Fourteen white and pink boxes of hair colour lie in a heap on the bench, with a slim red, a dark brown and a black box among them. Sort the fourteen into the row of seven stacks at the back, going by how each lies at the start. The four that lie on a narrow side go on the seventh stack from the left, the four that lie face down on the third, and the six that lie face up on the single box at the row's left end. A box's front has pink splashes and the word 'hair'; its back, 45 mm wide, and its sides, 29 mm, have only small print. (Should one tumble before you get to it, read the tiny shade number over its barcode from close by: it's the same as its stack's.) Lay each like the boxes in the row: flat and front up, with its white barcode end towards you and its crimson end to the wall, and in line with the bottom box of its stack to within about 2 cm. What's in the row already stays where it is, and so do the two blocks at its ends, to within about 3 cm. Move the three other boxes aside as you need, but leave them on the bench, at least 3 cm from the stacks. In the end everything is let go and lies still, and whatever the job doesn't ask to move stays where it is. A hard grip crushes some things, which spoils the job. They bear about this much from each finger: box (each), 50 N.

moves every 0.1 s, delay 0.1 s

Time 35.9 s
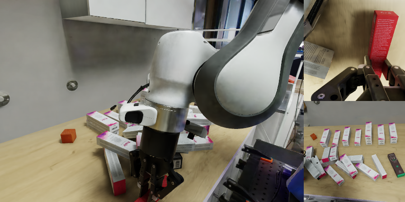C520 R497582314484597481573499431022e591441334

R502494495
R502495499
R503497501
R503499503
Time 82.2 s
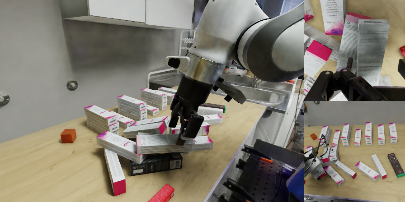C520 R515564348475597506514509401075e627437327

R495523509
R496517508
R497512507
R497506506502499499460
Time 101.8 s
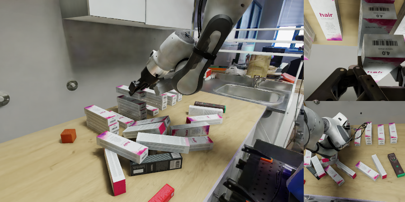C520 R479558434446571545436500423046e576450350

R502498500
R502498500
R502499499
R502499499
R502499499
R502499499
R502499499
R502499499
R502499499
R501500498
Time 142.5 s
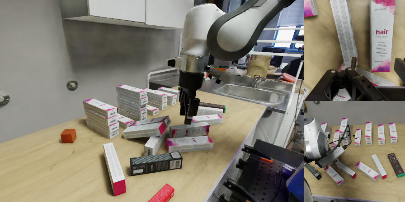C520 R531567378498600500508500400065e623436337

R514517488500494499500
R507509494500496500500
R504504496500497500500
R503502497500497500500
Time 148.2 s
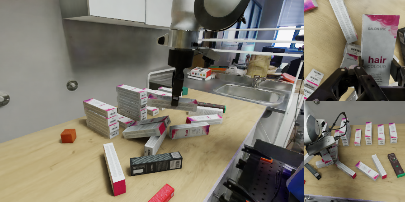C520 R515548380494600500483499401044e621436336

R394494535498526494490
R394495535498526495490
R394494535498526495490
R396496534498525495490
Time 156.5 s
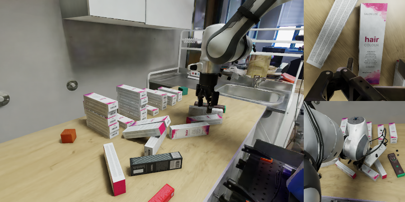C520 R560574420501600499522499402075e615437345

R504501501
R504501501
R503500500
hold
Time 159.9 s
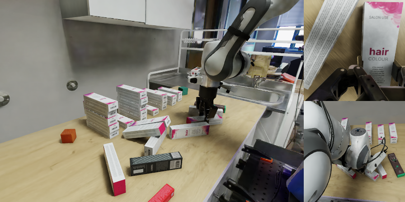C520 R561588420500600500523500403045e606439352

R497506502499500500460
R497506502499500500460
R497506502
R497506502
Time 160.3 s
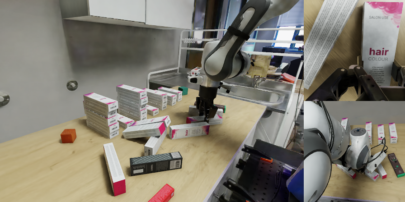C520 R561588420500600500523500403045e606439352

R497506502
R497506502
R497499502
R497492502
R497473502
R498454502
R488433499499502499490
R480420497500503499490
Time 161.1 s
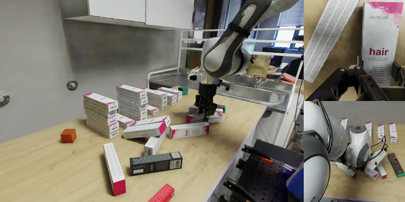C520 R559583420499600499524499403045e609438350

R461418493500508499490
R446423490500513499490
R433435488500518498490
R424446487500521497490
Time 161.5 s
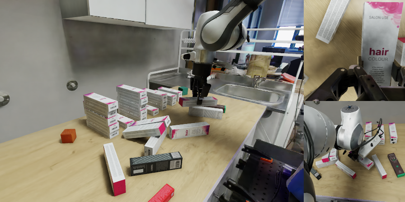C520 R547561419498600499517500401045e617436341

R417458487499523497490
R412466488498525497490
R409473490498526497490
R406478492497526497490
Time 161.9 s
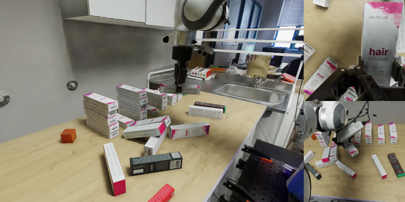C520 R524547413497600501497501400045e612437341

R405481493497526497490
R403482494497526497490
R402483494497526497490
R401483493497526497490
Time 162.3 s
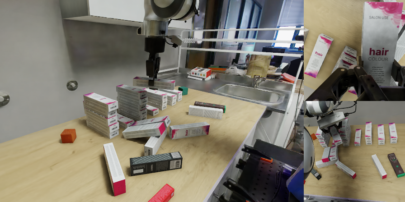C520 R497540409497600501474500404045e598440347

R401484493497526497490
R401486493497526497490
R405493495498523497490
R409499496498521497490
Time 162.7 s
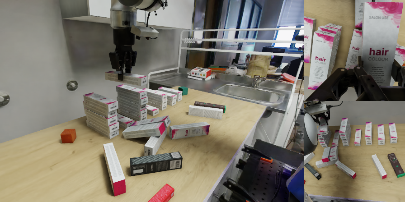C520 R470534404497600501453499412045e580449353

R427518500499516497490
R442534503499513497490
R464538506499509497490
R480533508499507497490
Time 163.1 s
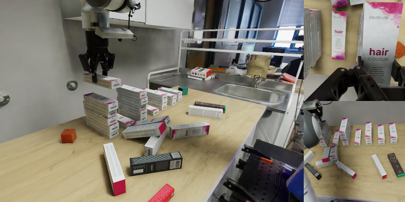C520 R449539401497600500442498419045e563462356

R491518508500505498490
R496505507500504498490
R498498506500504499490
R499496506500504499490
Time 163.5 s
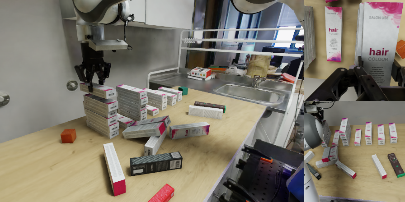C520 R446546402499600499440498420045e558468358

R501498505500504498490
R502500505500503498490
R502501504500503498490
R501502504
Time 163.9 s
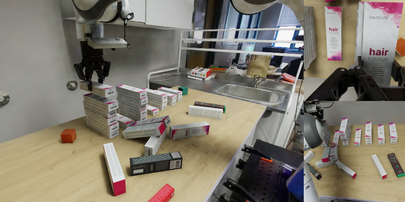C520 R445545402499600499439498421045e558468358

R501502504
R500501503
hold
hold
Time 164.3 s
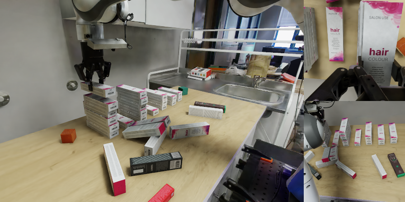C520 R446545403500600499437499422045e557470359

hold
hold
hold
hold
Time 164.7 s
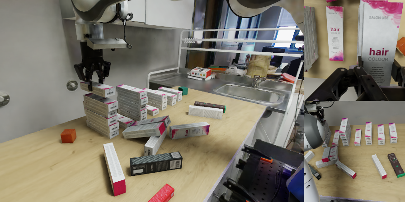C520 R445545403500600499437499422045e557470359

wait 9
R502503499
R504507499
R504511499
R503514499
R502514500
R500514500
R499511501
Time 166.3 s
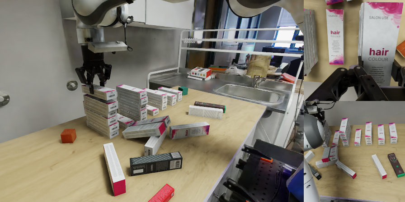C520 R447548402501600499437500422045e557470359

R499509501
R498506501
R498504501
R498503501501500501520
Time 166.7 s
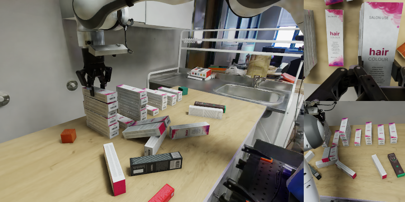C520 R447550402501600499437500422045e557470359

R498503501501500501520
R498503501501500501520
R498503501500500501514
R499503501500500501506
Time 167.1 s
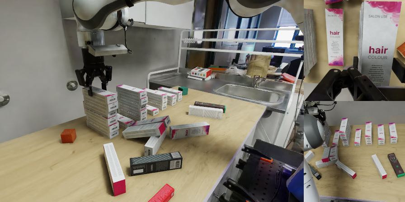C520 R446551403501600499437500422062e557470359

R500502500
hold
hold
hold
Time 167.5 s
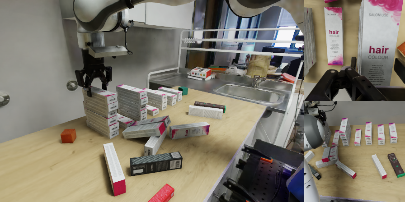C520 R446551403500600499437500422065e557470359

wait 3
R501492500
R501485500
R504471501
R508458501
R531462509498498496500
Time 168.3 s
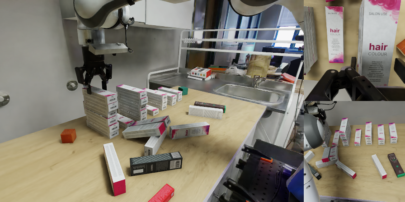C520 R446548403499600500437499422065e559468359

R552469517497497494500
R573488525494494490500
R589503529492492486500
R596515528491490483500
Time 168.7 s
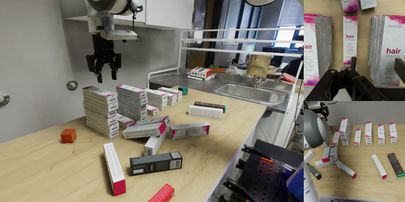C520 R459539409504600498439501421065e565462360

R597520526490489482500
R596522525490489482495
R595522525490488481495
R595521526490488481495
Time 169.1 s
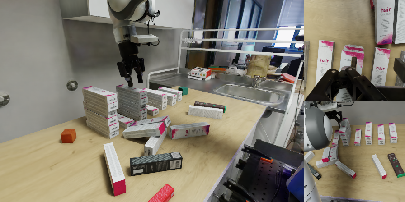C520 R487546419522597489446503416062e572458364

R593521527490488482500
R592521528490489482500
R591521528489489482500
R590522528489489482500
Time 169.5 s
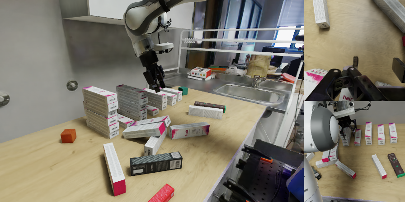C520 R514554428541590484456504410059e576457368

R588524529489489482500
R585529529490489483500
R582533528490490484500
R571535522492492488500
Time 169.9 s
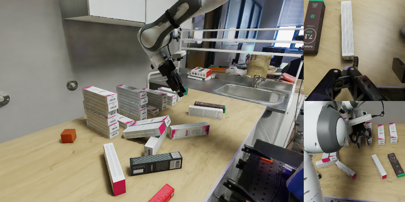C520 R542562437558579481465502406059e578458372

R560535518494494492500
R541529512497496496500
R527521508499497498500
R513511505
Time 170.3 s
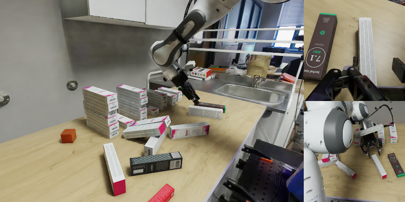C520 R560572441566572479469500405059e579460376

R505503505
R501499506
R499497507
R499497507
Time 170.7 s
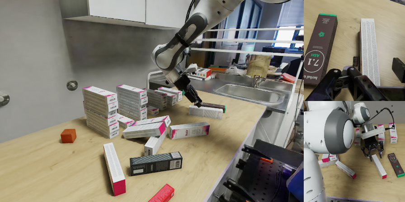C520 R562575441567572479470500405059e580460376

R499497507
R499497506
R499497505
R499497503
R498498502
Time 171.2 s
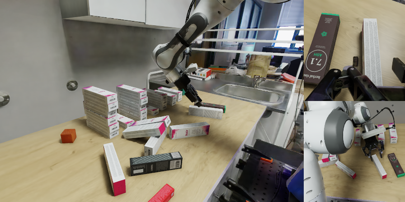C520 R563574442566572480471500404059e580459376

R498499501
hold
hold
hold
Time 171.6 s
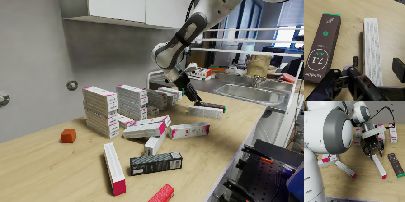C520 R562574442566572480472500404059e579459376

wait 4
R504506499
R509512497
R514518496
R518523494
R520524493
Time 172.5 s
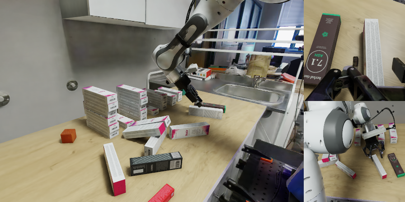C520 R564576442567572480471500404059e579460376

R521524493
R519521493
R518519493
R514514494
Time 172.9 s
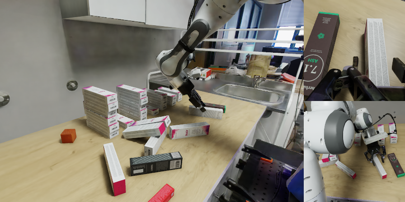C520 R569582441567571480472499404059e579460377

R511511495
R507507496501501501460
R505505497501501501460
R504504497501501501460
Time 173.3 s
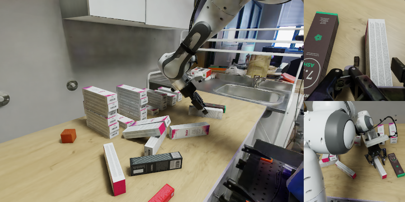C520 R571584440567571480472499404052e580460377

R504504497501501501460
R504504497501501501462
R504504497501501501470
R504504497501501501470
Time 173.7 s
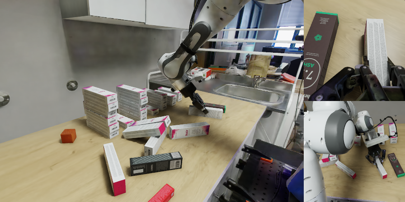C520 R571584440567571480472499404029e580460377

R503504497501501501470
R503504497
R503504497
R502504497
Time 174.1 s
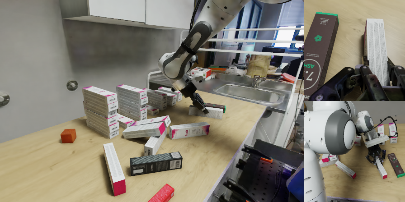C520 R571584440567571480472499404029e580460377

R502504497
R502497497
R502490497
R501481497498497507490
R499471496496493514490
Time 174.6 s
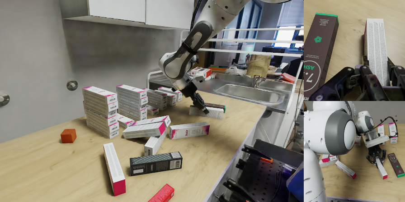C520 R572584440567572480472499404029e582459376

R496464495492485527490
R494459491489479538490
R493459486486476546490
R493459482485474550490
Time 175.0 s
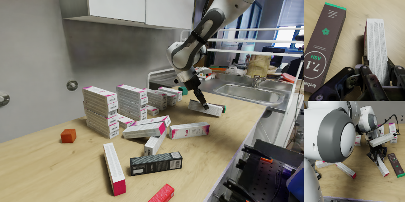C520 R570578442550585483488487402029e591451371

R491461479485473551490
R488465477486472551490
R483469476487472552490
R479472477488471552490
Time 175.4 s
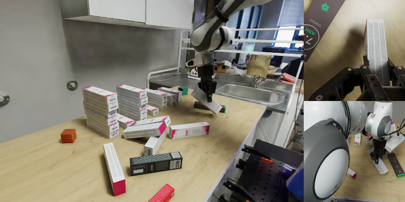C520 R569568437509596475522473406029e606442361

R477477477488471552490
R476479477487471552490
R476488480488474547490
R477497487489477543490
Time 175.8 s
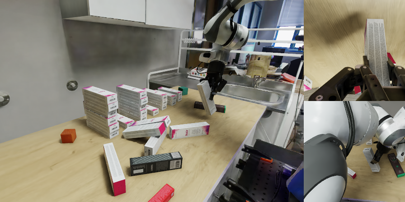C520 R566563429472587460558482420029e611440359

R480505496492483532490
R481509503495487523490
R483504508497492515490
R484497509498495511490
